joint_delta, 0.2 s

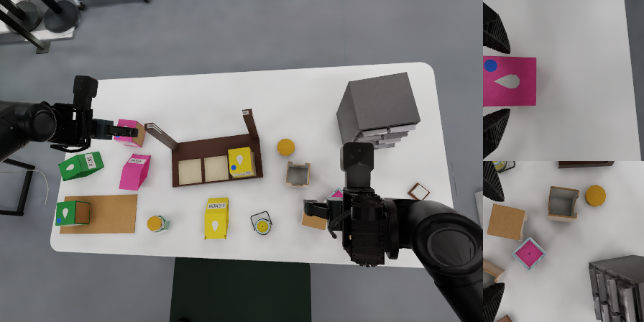R joints -26 -71 23 -115 -145 57 -78, 380 -315 168, 25 0 -97, 0 -100 0, 95. L joints 75 155 30 -57 140 36 4, 595 302 61, 28 -4 -96, -11 -99 1, 71. Camera 305 -201 861, 24 16 -96, 4 -99 -15

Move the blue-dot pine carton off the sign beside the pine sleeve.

L501499499498499498500506
